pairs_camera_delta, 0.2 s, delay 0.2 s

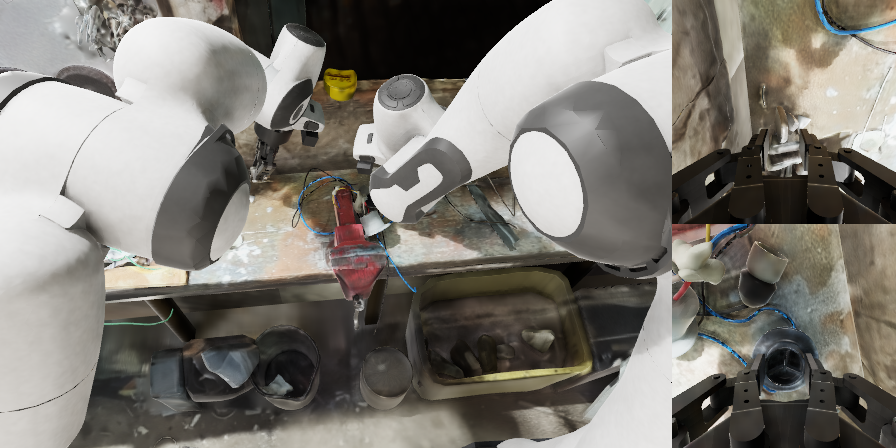R 147 -81 924, 16 33 93, 22 -93 29, 34. L -167 -123 940, -36 56 74, 13 82 -55, 28. Camera 799, 0 -55 -84

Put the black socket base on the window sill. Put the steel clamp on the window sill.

R: position x=+4 y=-27 z=-55 rotation rx=-0.6 ry=-0.6 rz=-0.5 grip=-34 | L: position x=+7 y=-28 z=-50 rotation rx=+0.6 ry=-1.0 rz=-0.2 grip=-28
